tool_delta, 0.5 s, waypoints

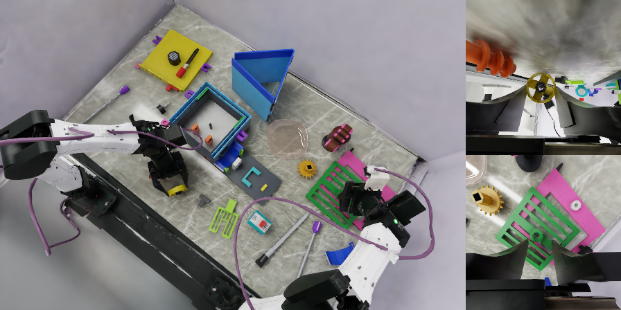R 373 819 75, 0 79 61, 100 2 -2, 55. L -188 841 105, 18 87 -46, 91 3 41, 62. Camera 883, 0 97 25, 100 0 0

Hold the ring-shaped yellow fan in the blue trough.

R500500500500500500501 L497502497498499501486
